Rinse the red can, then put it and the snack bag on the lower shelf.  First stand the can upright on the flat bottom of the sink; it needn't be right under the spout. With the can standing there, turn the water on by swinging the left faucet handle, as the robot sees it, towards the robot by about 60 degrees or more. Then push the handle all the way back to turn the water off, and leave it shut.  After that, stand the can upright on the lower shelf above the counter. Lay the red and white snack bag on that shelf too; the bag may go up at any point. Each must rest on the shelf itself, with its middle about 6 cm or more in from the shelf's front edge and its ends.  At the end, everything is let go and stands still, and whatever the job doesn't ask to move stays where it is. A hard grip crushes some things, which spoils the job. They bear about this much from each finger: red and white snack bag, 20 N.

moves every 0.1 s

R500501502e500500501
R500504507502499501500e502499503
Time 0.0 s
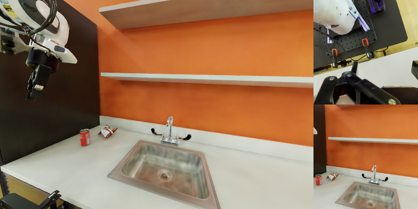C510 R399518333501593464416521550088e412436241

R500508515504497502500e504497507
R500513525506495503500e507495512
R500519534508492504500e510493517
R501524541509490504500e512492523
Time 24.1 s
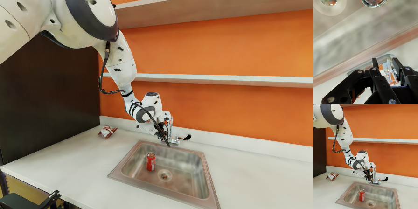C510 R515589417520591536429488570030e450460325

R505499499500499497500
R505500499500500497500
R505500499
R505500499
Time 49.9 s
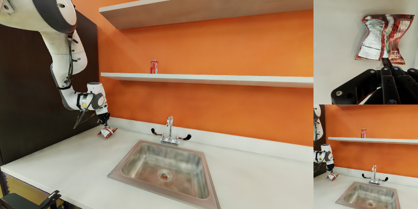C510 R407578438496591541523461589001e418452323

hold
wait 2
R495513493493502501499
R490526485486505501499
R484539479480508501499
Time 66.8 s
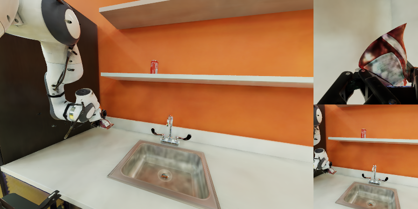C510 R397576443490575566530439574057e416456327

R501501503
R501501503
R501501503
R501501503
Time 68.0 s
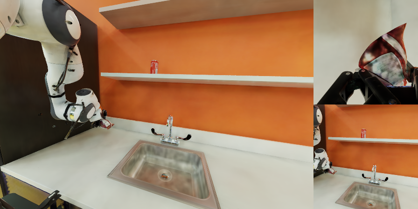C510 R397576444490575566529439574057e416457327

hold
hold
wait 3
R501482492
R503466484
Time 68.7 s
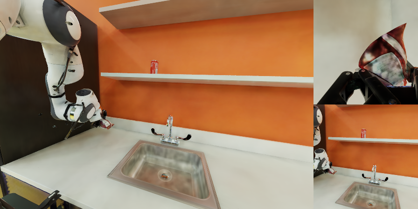C510 R397576444490575566529439574057e416457328

R504441472
R506422458
R507411446
R507407439
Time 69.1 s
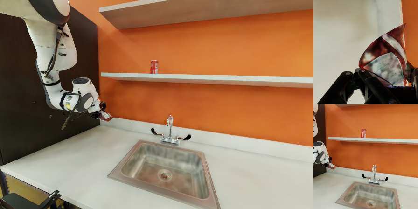C510 R398556440490573568529437572057e418446314

R508407434497500500500
R508410433497500501500
R509413434497501501500
R514415437498502501500
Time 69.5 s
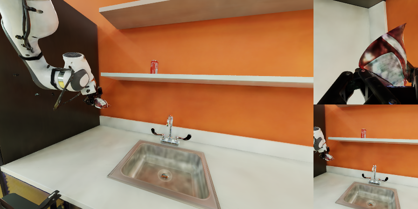C510 R398529428488573567527437573057e421434287

R519414443499504500500
R517414448501504501500
R517415456502504501500
R518417463504505501500
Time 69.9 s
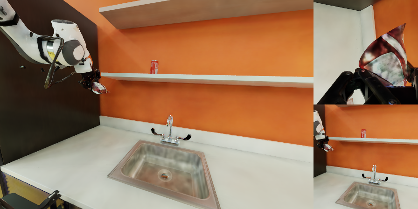C510 R402502417489571569528435571057e424431263

R520419470505505501500e500509437
R522419476505506501500
R522418481506506502500
R521417485506506502500
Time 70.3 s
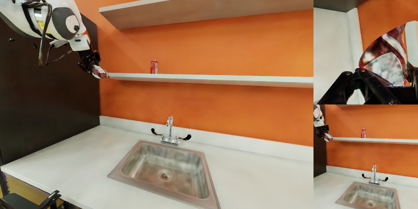C510 R408477411491566575531430565057e425433249

R523424500505506502500
R525431514505507502500
R527455537503507502500
R528477556501508502500
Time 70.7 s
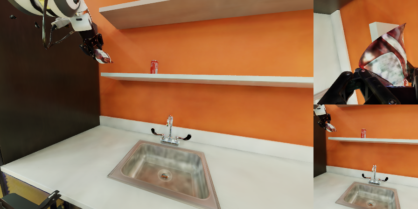C510 R413458413494561579533426559057e424434245

R527498572499507502500
R527508581498507502500
R526510585499507502500
R526508586500507501500
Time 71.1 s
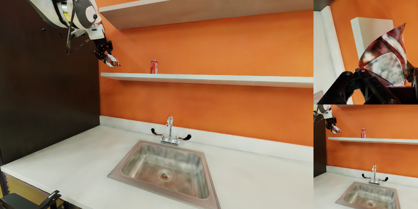C510 R420459433497562578537428559057e423431266

R526505584501507501500
R526504582502507501500
R523508569502506501500
R519513557502505501500
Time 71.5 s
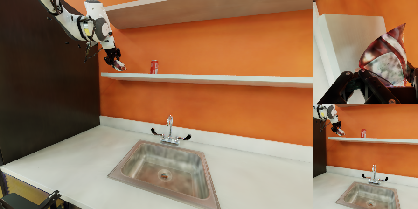C510 R425463453499563578539429558057e424433286

R514515540502505500500
R510515526502504500500
R508511515502504500500
R507508508502503500500
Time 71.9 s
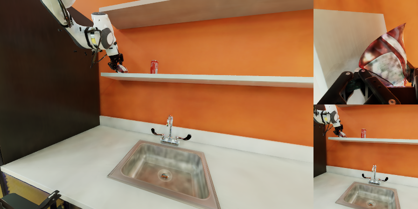C510 R426468460499563578539429558057e425435294

R507503504502503500500
R507501502502503500500
R507500502502503500500
R506500502501503500500
R506501501501503500500
R506501501501503500500
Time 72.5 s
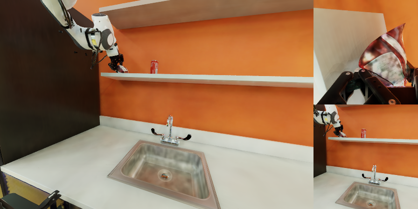C510 R427468461500562578539428557057e425435294

R506501501501503500500
R503501501
hold
hold
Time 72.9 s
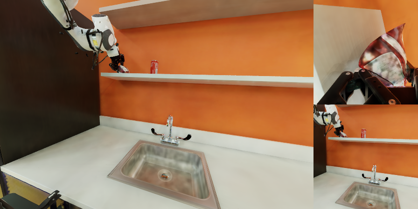C510 R428468462502562579541428556057e425435295

hold
hold
hold
hold
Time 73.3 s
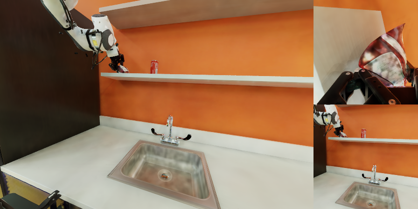C510 R428468462502562579541428556057e425435295

hold
R501500499500500500517
R501500499500500500517
R500500499500500500514
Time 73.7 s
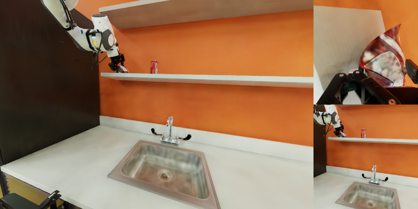C510 R428469462502562579541428556072e425435295

hold
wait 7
R500491488
R500483477
R499475466
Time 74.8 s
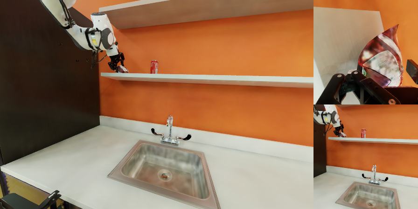C510 R428466460502561579541427555074e425435292

R499471457
R500473448
R500476441
R502482433497500501509
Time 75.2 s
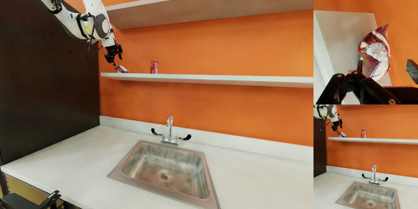C510 R428457450502559581541426553074e424432282

R502487428497501501509
R502492432497501501509
R501496438497500501500
R501499451497500501500
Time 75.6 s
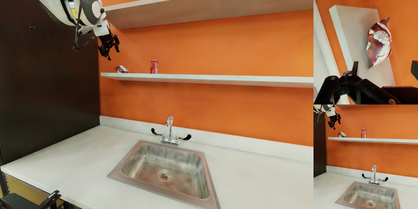C510 R429452433503559581541426553086e424431265

R501500461497500501500
R500502475497500501500
R500503486497500501500
R500503493497500501500
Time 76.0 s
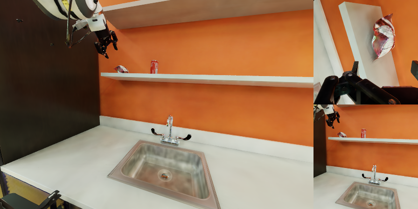C510 R429451423503560580541426553086e424432256

R500502497497500501500
R500501498
hold
hold
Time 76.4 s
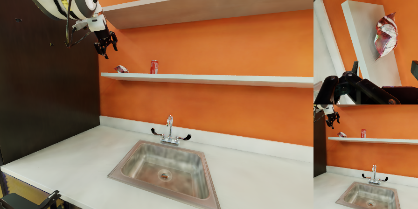C510 R429453423503561579541427554086e424432256

R500497500
R500497501
R500497502
R499499502
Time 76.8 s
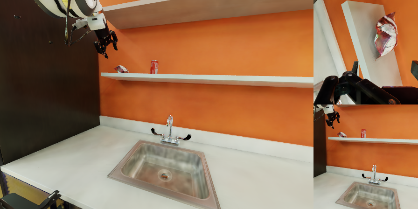C510 R429452422503562579543428555086e424432255

R499500502
R499501502
R499501502
R500501502
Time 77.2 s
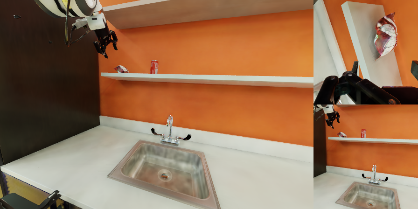C510 R429452422503562579543428555086e423432255

R500501502
R500501502
R500500502
hold
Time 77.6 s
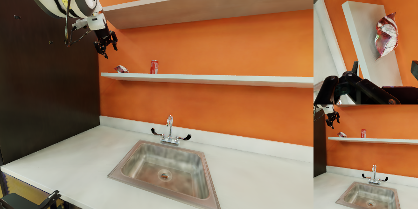C510 R429452423503562579542428555086e423432256

hold
hold
hold
hold
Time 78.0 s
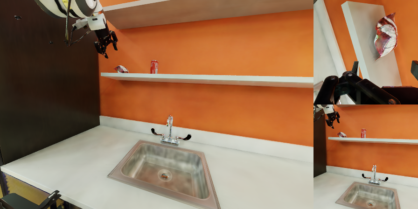C510 R429452423503562579542428555086e423432256

hold
hold
hold
hold
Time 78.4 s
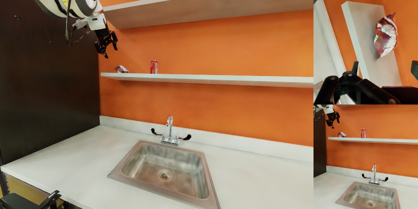C510 R429452423503562579542428555086e423432256

hold
hold
hold
hold
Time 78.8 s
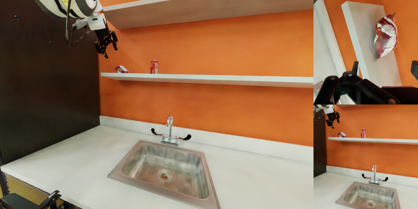C510 R429452423503562579542428555086e423432256

done
